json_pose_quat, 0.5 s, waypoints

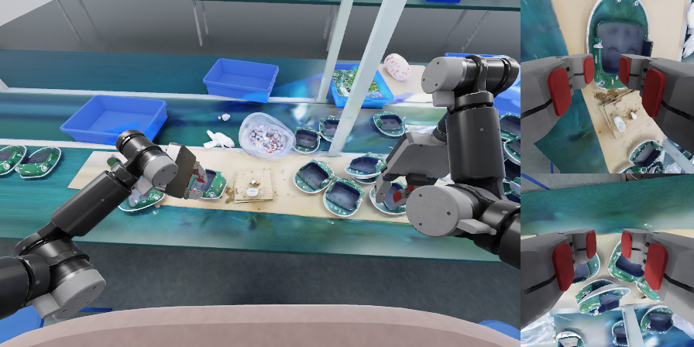R 451 -420 190, 1 0 -100, 17 98 0, 42. L 571 219 88, 36 -11 -93, 88 -29 38, 42. Base. Camera 77 1 808, 61 -2 -79, -1 -100 1
{"right": {"position": [0.451, -0.420, 0.190], "rotation": [0.003, 0.087, 0.996, 0.001], "gripper": 0.042}, "left": {"position": [0.571, 0.219, 0.088], "rotation": [0.152, 0.793, 0.578, 0.117], "gripper": 0.042}, "base": [0.000, 0.000, 0.000]}

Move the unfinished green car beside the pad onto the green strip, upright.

{"left": {"position": [0.573, 0.224, 0.043], "rotation": [0.156, 0.800, 0.568, 0.114]}, "base": [0.000, 0.000, -0.001]}
